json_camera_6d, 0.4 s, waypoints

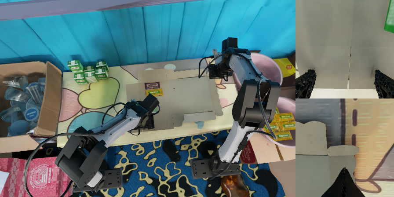R 338 -115 929, 0 19 98, 100 -7 1, 0. L -35 128 867, 1 31 95, 99 -10 2, 79. Camera 872, -2 -35 -94
{"right": {"position": [0.338, -0.115, 0.929], "rotation": [-0.069, -0.980, 0.189, 0.998, -0.067, 0.013], "gripper": 0.000}, "left": {"position": [-0.035, 0.128, 0.867], "rotation": [-0.103, -0.944, 0.314, 0.995, -0.101, 0.022], "gripper": 0.079}}

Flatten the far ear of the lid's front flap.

{"right": {"position": [0.337, -0.138, 0.960], "rotation": [-0.075, -0.984, 0.162, 0.997, -0.074, 0.013], "gripper": 0.000}, "left": {"position": [-0.036, 0.130, 0.871], "rotation": [-0.093, -0.944, 0.315, 0.996, -0.089, 0.027], "gripper": 0.080}}
